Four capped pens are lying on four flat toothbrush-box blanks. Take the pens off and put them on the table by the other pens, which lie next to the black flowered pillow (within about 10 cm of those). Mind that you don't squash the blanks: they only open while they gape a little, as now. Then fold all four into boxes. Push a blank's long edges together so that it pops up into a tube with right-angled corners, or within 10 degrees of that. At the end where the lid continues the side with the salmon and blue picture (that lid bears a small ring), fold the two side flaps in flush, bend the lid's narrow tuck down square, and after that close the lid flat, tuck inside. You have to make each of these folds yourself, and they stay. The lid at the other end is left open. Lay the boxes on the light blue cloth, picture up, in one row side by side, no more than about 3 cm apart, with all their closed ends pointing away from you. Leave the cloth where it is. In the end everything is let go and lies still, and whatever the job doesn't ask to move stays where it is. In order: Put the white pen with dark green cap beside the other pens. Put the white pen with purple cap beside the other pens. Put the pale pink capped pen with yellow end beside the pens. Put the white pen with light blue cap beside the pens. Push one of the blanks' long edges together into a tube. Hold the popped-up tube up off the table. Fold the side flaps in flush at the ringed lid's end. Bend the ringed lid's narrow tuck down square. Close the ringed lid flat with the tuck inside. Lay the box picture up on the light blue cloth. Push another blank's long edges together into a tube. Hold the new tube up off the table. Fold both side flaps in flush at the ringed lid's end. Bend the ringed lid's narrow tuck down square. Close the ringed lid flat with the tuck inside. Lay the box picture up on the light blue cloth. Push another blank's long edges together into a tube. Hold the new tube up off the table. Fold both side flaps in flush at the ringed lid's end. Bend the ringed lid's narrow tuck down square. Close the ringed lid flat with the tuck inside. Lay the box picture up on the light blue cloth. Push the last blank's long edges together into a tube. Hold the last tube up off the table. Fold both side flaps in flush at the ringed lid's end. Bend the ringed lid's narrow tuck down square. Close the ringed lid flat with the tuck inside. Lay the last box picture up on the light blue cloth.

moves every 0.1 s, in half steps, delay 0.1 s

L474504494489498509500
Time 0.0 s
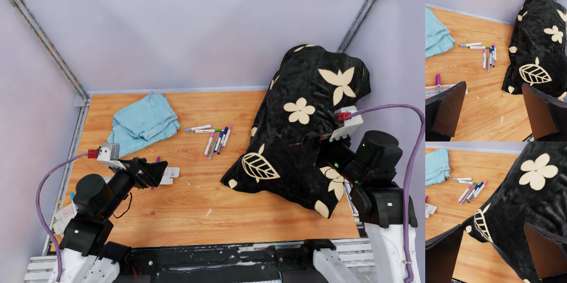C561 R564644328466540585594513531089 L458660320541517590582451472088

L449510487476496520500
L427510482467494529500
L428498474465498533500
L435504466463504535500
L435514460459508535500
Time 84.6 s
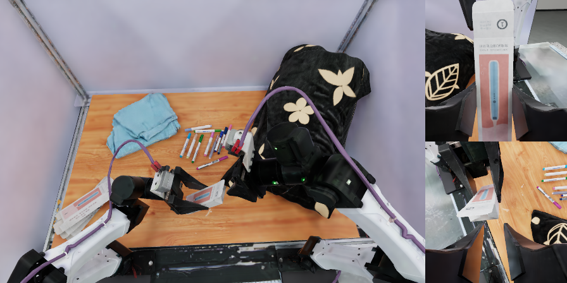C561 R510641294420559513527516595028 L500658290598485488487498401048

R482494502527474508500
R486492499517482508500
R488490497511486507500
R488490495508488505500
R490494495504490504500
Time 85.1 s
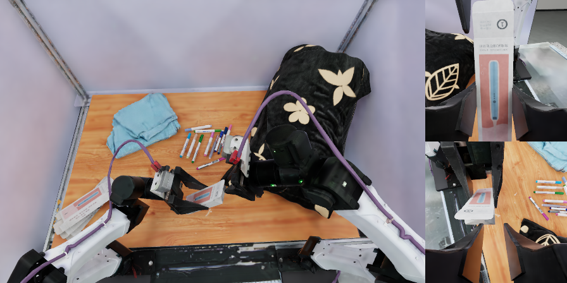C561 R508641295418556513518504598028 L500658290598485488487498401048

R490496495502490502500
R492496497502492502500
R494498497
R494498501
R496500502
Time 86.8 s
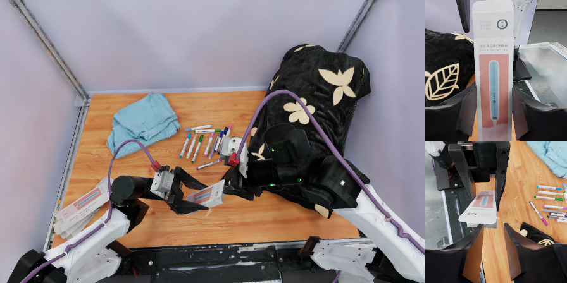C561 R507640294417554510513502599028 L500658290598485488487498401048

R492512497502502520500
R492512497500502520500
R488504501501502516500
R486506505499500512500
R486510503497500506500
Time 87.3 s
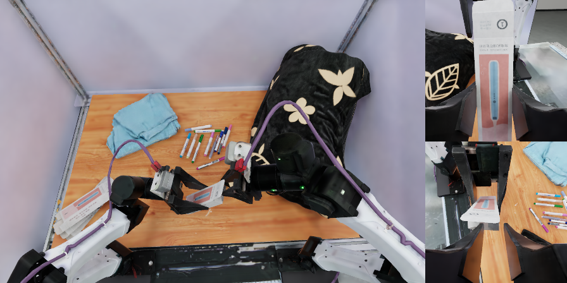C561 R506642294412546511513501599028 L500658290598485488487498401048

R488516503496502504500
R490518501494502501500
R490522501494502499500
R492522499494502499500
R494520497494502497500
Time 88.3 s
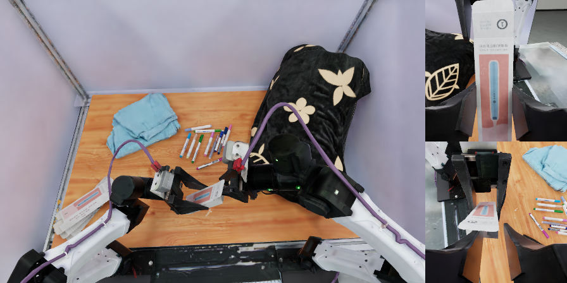C561 R503642294410543511513501599028 L500658290598485488487498401048

R500510500
hold
hold
hold
R502502504
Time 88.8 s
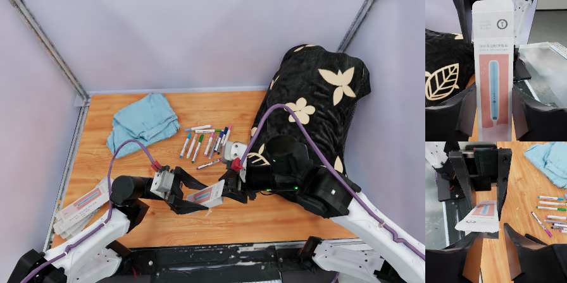C561 R503644294411544511513503599028 L500658290598485488487497401048

R503502506
R503502508
R501502508
R501502508
R501502506
R500502504
hold
R500500504
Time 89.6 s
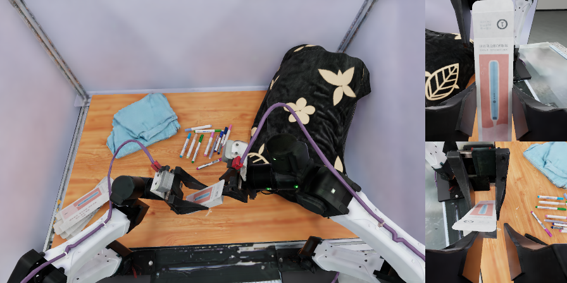C561 R503644295411544511514504599028 L500658290598485488487497401048

R502498502
R502496502
R504494502
R506492503
R506490501
R506490501
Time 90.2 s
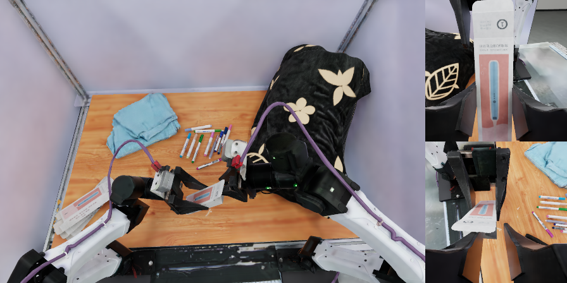C561 R503644295411544510513505599028 L500658290598486488487497401048

R506490501
R506490501
R506490503
R504492502
R502494502
R502496502
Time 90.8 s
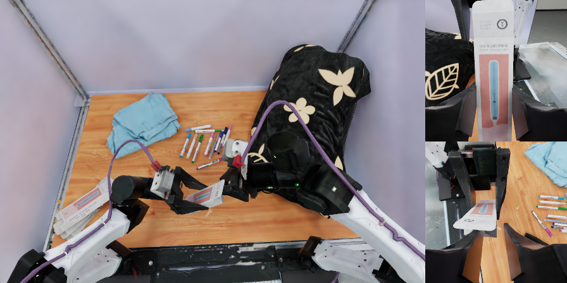C561 R504643295411544510513504599028 L500658290598486488487497401048

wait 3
R498500502
R496502502
R496506502
R494508501
R494508501
R494508501
R493508505
R495508508
R495508510
R495508512
R495508512
R495508510
R495508510
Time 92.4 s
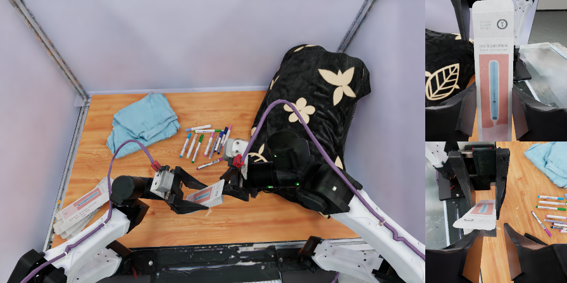C561 R504643295411544509512504599028 L500658290598485488487497401048

R495508510
R497506508
R499504508
R501502506
R504500504
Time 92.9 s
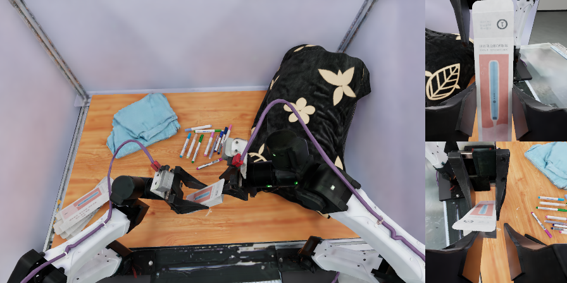C561 R503643296411544509512504599028 L500658291598485489488497401048

R504496502
R506496503
R506496503
R506496503
R506496503
R506496503
R506496503
R504496502
R504496502
R504496502
R504496502
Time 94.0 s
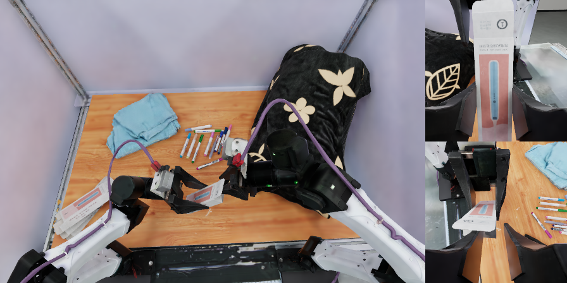C561 R504643296410544508511504599028 L500658291598485489488497401048

R504496502
R502496502
R500496502
R500498502
hold
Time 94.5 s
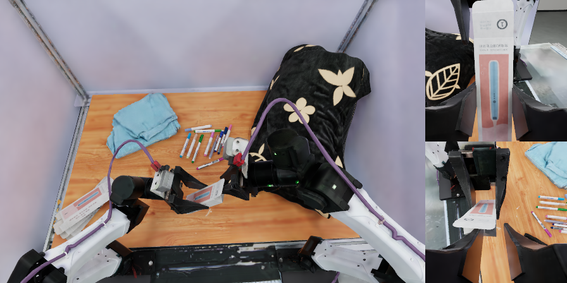C561 R504643296411544509512504599028 L500658291598485489488497401048

hold
R498498498
R499498494
R497498490
R497498486
R497498486
R499498488
R497500488504502500500
R495502488508504501500
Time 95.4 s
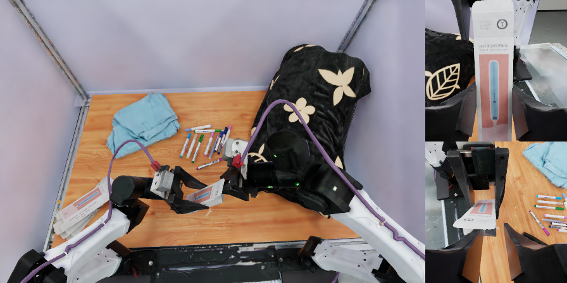C561 R504643296411545511513502599028 L500658291598485488488497401048

R495504488512506501500
R495506492512508501500
R493510493514508501500
R492512495514510499500
R492512497510506501500
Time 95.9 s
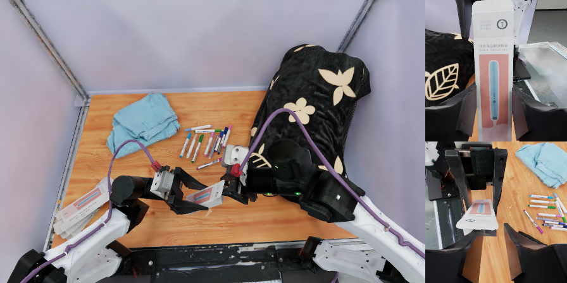C561 R504643295413545518518494598028 L500658290598486487487498401048

R492510497506504501500
R494512499 L502498504
R494510499 L502498504
R494512503
R493512505
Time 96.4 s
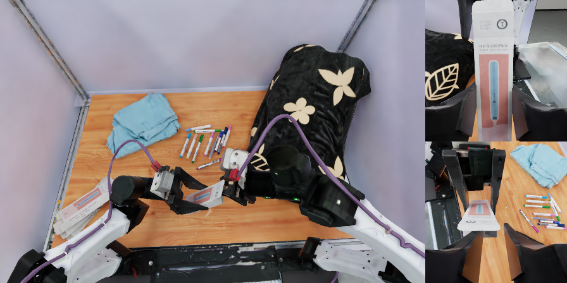C561 R504643295413545522520490598028 L500658290598486487487498401048

R493512507
R493512509
R493514505
R494514503
R494514501 L500500496
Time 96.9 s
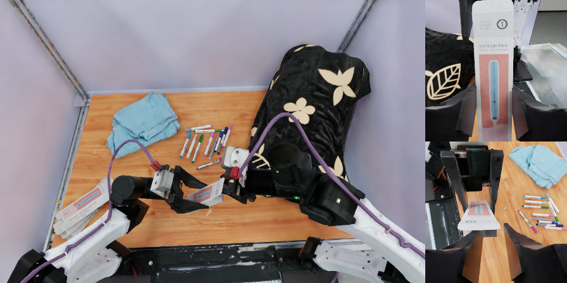C561 R504643296413544523521490597029 L500658291598485489489497401048

R494514501 L498500496
R494514501 L498500496
R494514501 L498500496
R494514501 L500500496
R494512501 L498500496
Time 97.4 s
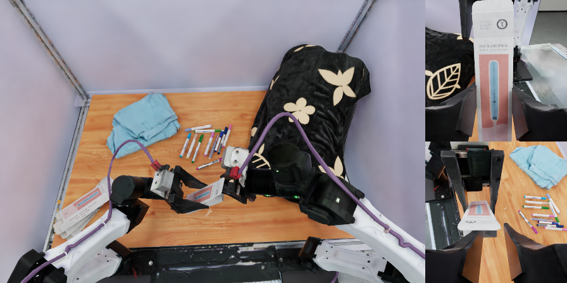C561 R504643296413544522520490598029 L500658291598485489489497401048

R496508502 L498498496
R496506500 L498498496
R498506500 L500498496
R500504500 L500498496
L500498496
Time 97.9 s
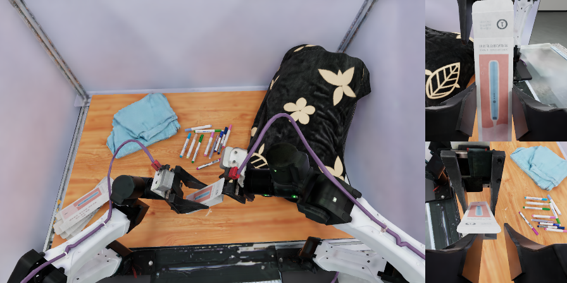C561 R503644296412543521519490598029 L500658291598485489489496401048

L500498496
L500498496
L500496496
L500498498
hold
hold
L500498498
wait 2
R502500500
R504498500
R504496498
R504494498
R506492499
R506492499
R508490499
R508490499
R508490499
R508490501
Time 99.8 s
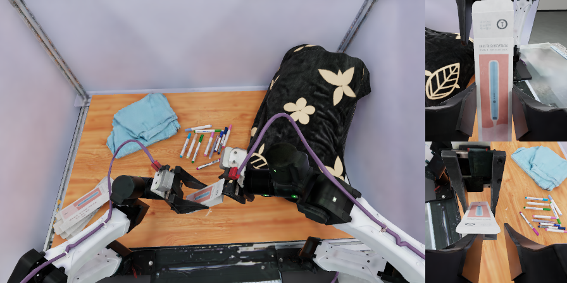C561 R503644296412543521518491598029 L500658291598485488488497401048

R508490501
R508492501
R508494501
R508494501
R508494501
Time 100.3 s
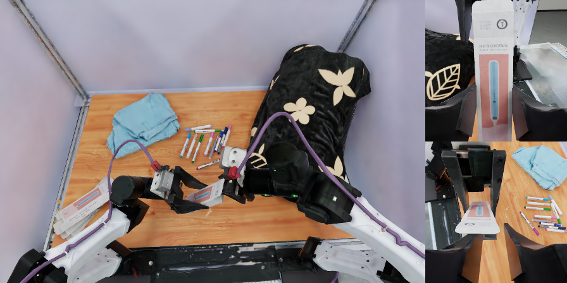C561 R503643296412544520518491598029 L500658291598485488488498401048

R508494501
R508492501
R508492499
R508490499
R508488499
R508488497
R506486497
R506486497
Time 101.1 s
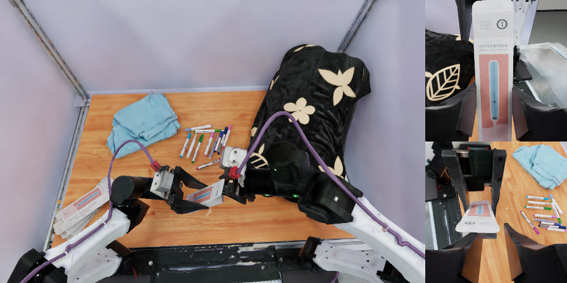C561 R503643295413544520518491598029 L500658290598485488488498401048

R506486497
R504486498
R504486498
R504486498
R502486498
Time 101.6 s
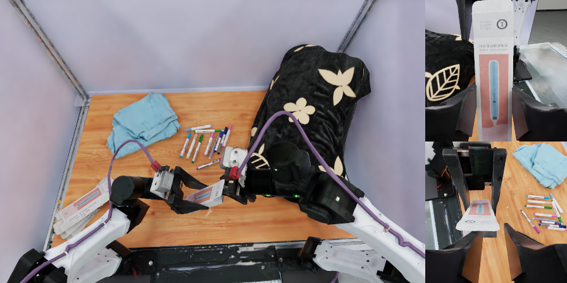C561 R504643295413545520518492598029 L500658290598485488487498401048

R502486500
R502488500
R502488500
R500488500
R500490502
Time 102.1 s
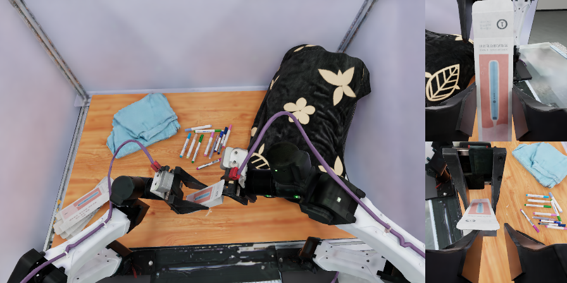C561 R504643295413546521519491598029 L500658290598485488487498401048

R500490502
R498492502
R498492502
R498492502
R498494502
R498494502
R498494502
R496494502
R496494502
R496494502
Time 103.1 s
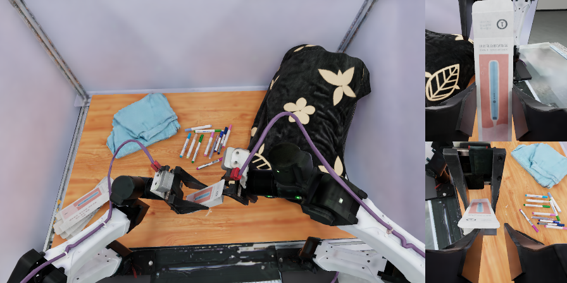C561 R505642295413545521519491598029 L500658290598485488487498401048

R496494502
R496494500
R498496502
R498496500
R498498500
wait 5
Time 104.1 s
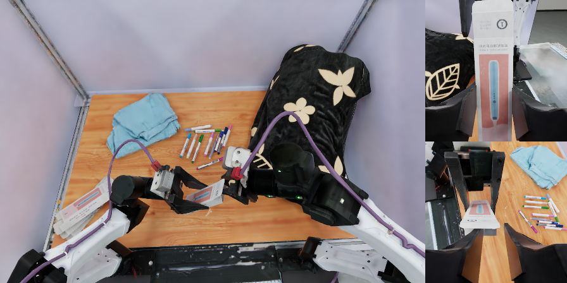C561 R504641295413544522519490598029 L500658290598485488488497401048

R498504500
R498504498
R498506498
R500506498
R498506496
R499506492
R497506488
R497504484
R497506484
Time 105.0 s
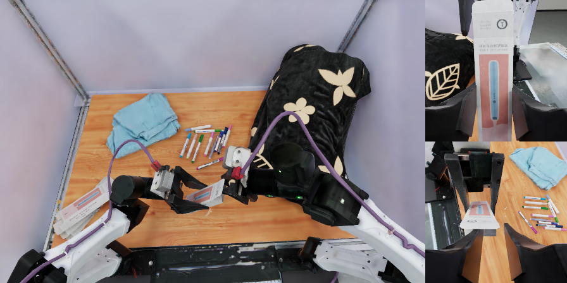C561 R504641295413543522520490597029 L500658291598485488488497401048

R500506482
R502506482
R502508482496496498500
R508508481494496497500
R514506479494494497500
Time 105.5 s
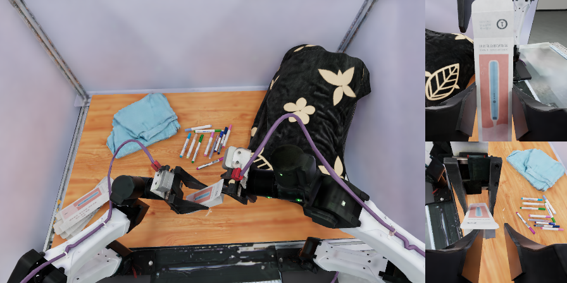C561 R504640295413542525522488597029 L500658290598485488487497401048

R524500478486498497500
R530496475480500496500
R537492471456514494500 L500498504
R541492465432524494500 L500498504
R540500461412534492500 L500498504
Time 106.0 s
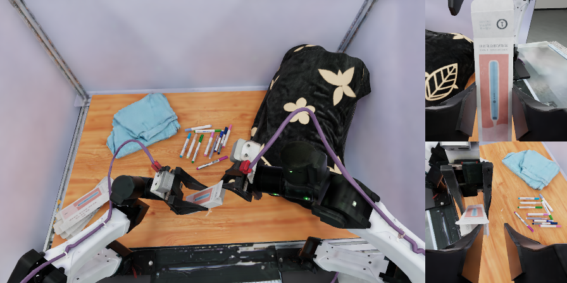C561 R507634297413540529529493595029 L500658290598486486486498401048

R536516461399538489500 L500498504
R528534456391540486500 L500498504
R522538452387540486500 L500498504
R517536447387540488500 L500498504
R513534445388540490500 L502500504
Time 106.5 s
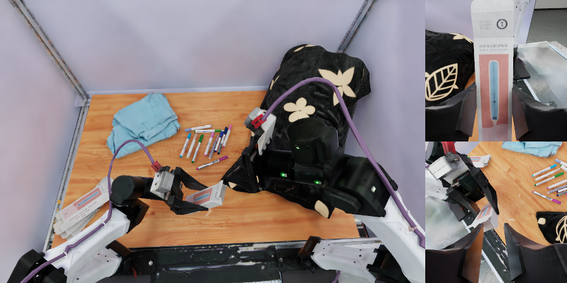C561 R511628299420551533554536576029 L499658290598486486486498401048

R509530441388540492507
R507528438386540494507
R505524440390538494508
R503522442396536495500
R503522440408528494500
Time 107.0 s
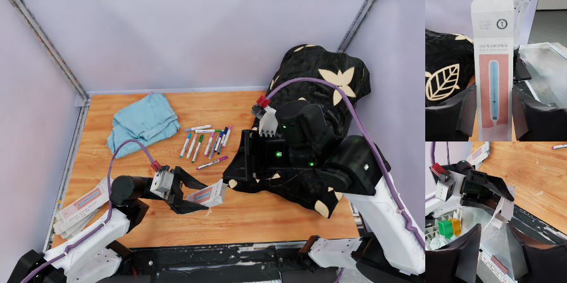C561 R510628299428564526569566530037 L500658290598485488487498401048

R505518440418522495500
R507516442432514494500
R507514446444508495500
R503520448456502494500
R498526452464496495500
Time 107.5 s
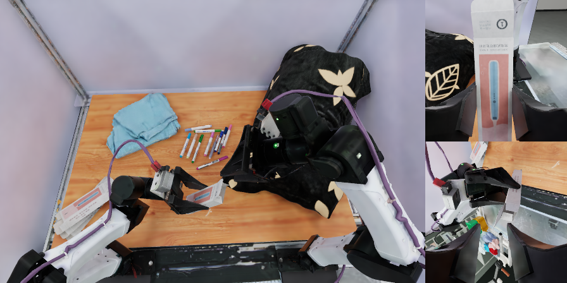C561 R509628298430569518570571497038 L500658290598485488487498401048

R492532453470492495500
R488538457472490494500
R486536457474490496500
R486528457478490498500
R490526457480490496500
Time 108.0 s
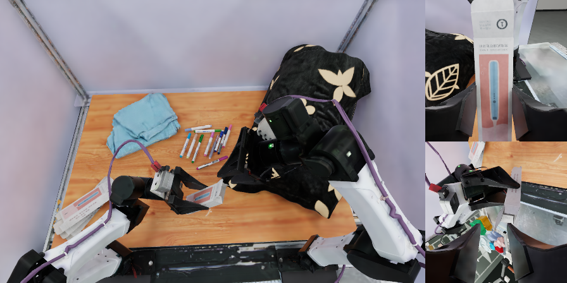C561 R507632298431571515570570491038 L500658290598485488487498401048

R496522457482490496500
R500516456482490496490
R504518458482490496490
R506516456482490494493
R508518457482490494500
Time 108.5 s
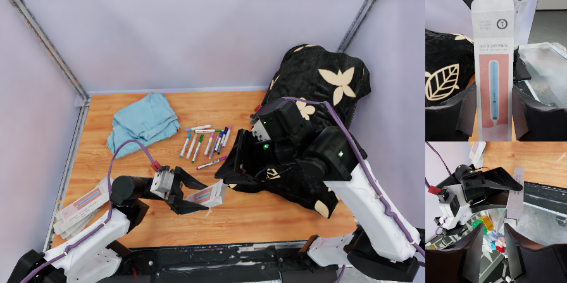C561 R505633298431570515570571490028 L500658290598485488487498401048

R508516455482490494500
R508516455482490494500
R508514459484490495500
R509510467486492497500
R508506477490494497500
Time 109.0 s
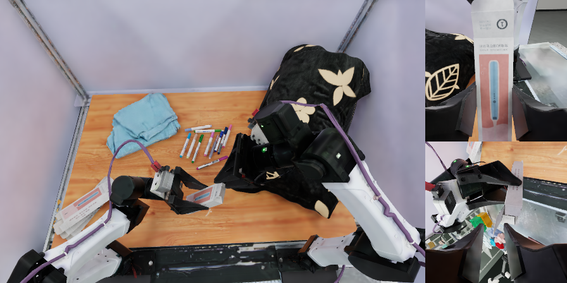C561 R505634295431572510571570490028 L500658290598485488487498401048

R505504486492498497500
R503502494
hold
hold
R498498504
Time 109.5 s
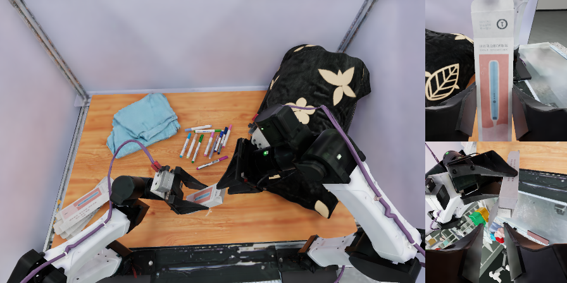C561 R507635292432573506572568487028 L500658290598485488487498401048

R498498504
R498498504
R498498504
R498498504
R498498504
R498498504
R498498504
R498498504
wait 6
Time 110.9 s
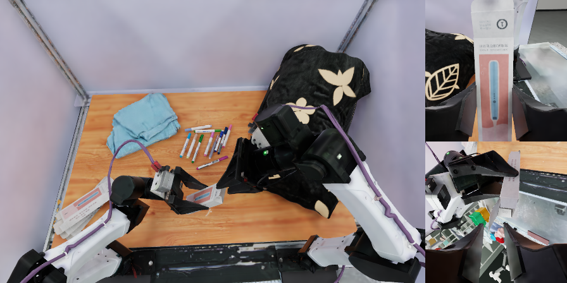C561 R506635292432573506572568487028 L500658290598485488487498401048

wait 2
R496506504
R491510507
R487516511
R487522511
R489526511
R491526509
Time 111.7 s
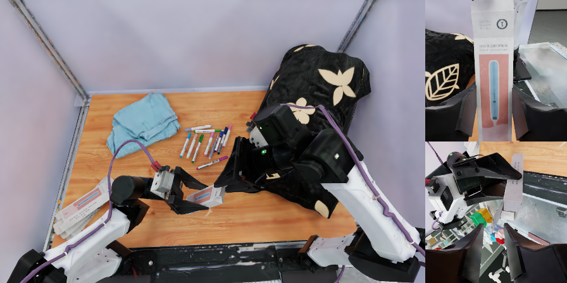C561 R505635293431572507571569488028 L500658290598485488487498401048

R491524507
R492524505
R492524505
R493522505
R495522506
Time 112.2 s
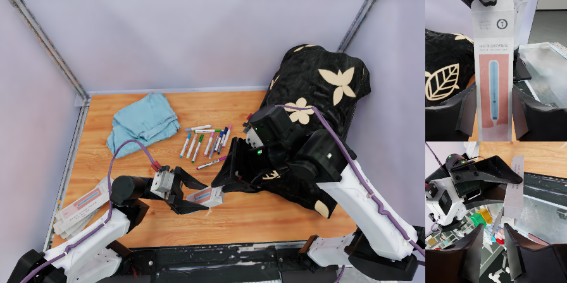C561 R503637294431572506571570489028 L500658290598485488487498401048

R496522504
R496522504
R498520502
R500518502
R500518502
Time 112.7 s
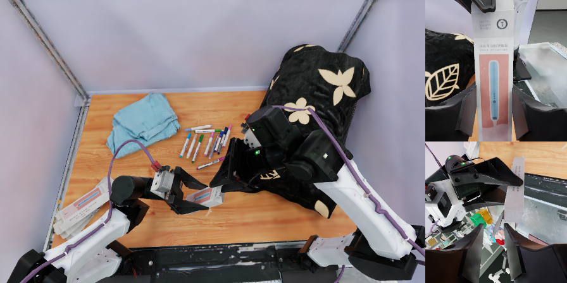C561 R503638294431572506571570488028 L500658290598485488487498401048

R500516502
R502516502
R502512500
R502506500
hold
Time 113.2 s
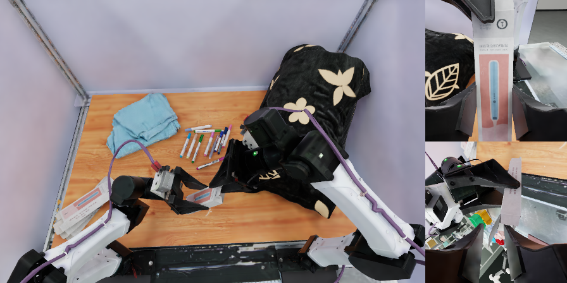C561 R502640294432573506572568487028 L500658290598485488487497401048

hold
hold
R502498498
hold
R502496498
R502496498
R502496498
R502496498
R502496498
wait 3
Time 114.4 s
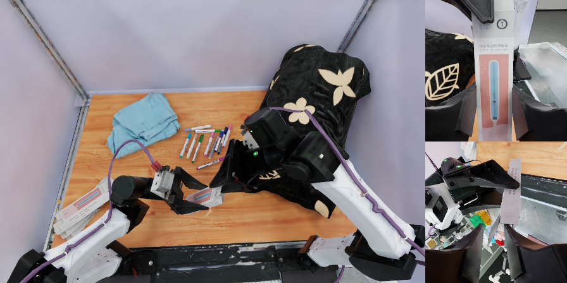C561 R503640294432573506572568488028 L500658290598485488487497401048

hold
R506490501
R514482501
R520474504
R522470504
R519482518
R514496527496494498500
R507510539494494495500
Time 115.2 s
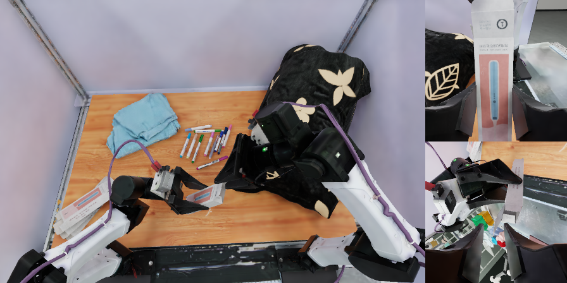C561 R506634296430571510570570488028 L500658290598485488487497401048

R504516543494492495500
R499516530496492498500
R494518520496490500500
R490518505498492500500
R486522499496492500500
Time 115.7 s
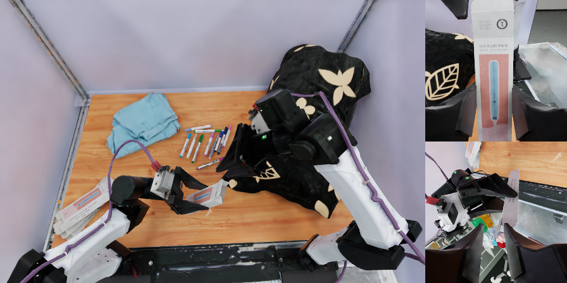C561 R507636303432572509571569487028 L500658290598485488487497401048

R484524497496494500500
R487518493
R487508487
R489502485
R493500485
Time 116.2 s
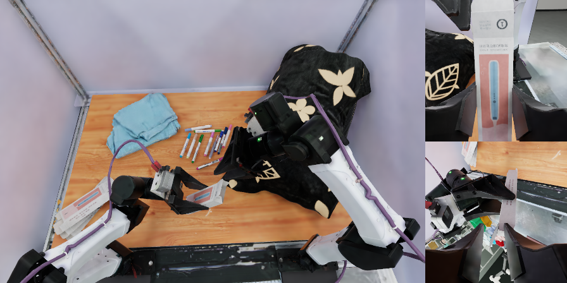C561 R505639302433574507572568487028 L500658290598485488487497401048

R495500486
R495502488
R493502489
R493504491
R495506493
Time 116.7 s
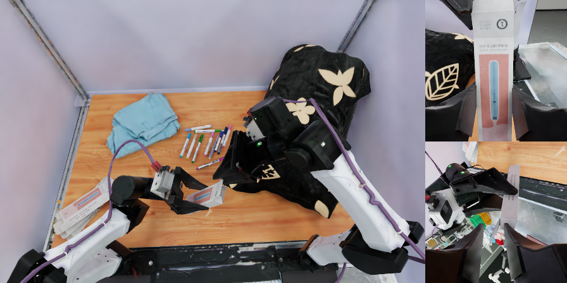C561 R504639299431573506572569488028 L500658290598485488487497401048

R495508493
R495506493
R494506495
R494506495
R494506495
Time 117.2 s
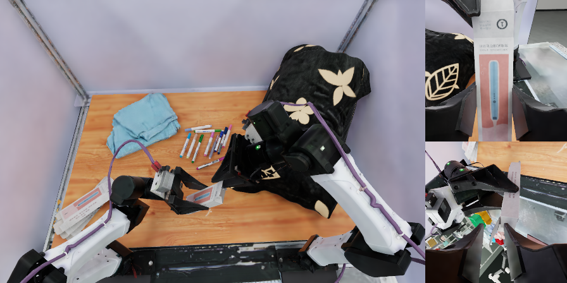C561 R504639297431573506572569488028 L500658290598485488487497401048

R494506495
R494504495
R496506496
R496506498
R498506500
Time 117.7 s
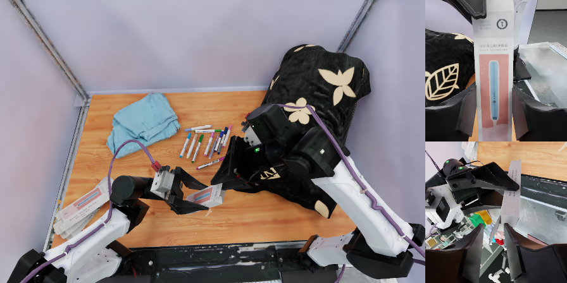C561 R503639296431573506572569488028 L500658290598485488487497401048

R498504502
R498504504
R498504504
R498504504
R498504502
R498504502
hold
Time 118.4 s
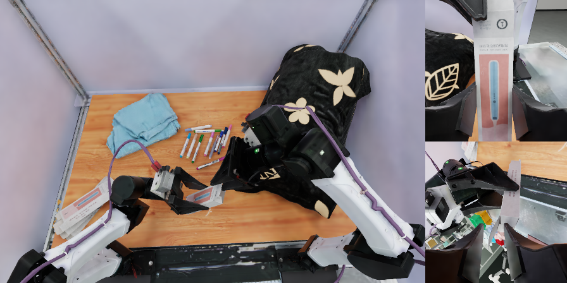C561 R503640296432573506572569488028 L500658290598485488487497401048

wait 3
R500500498
R500500496
R498502496
R498502496
R498500496
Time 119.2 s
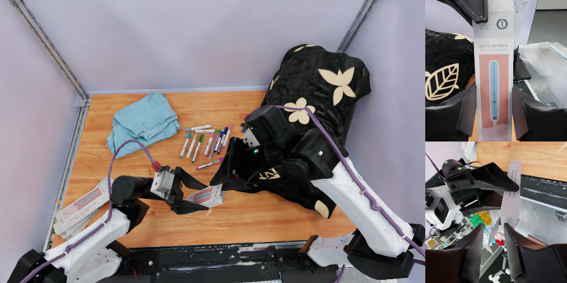C561 R503640295432573506572568488028 L500658290598485488487497401048

R500498496
R501498494
R501500494
hold
hold
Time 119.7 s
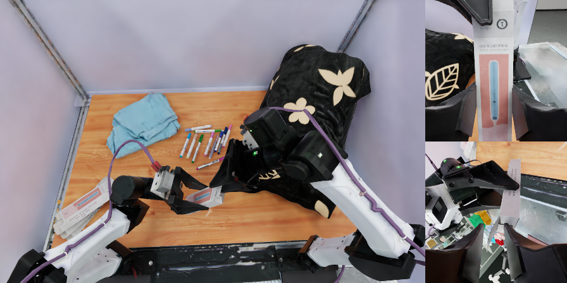C561 R502641294432573506572568488028 L500658290598485488487497401048

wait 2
R504492498
R508488497
R513482493
R515478491
R519472490
R521470488
R523472488
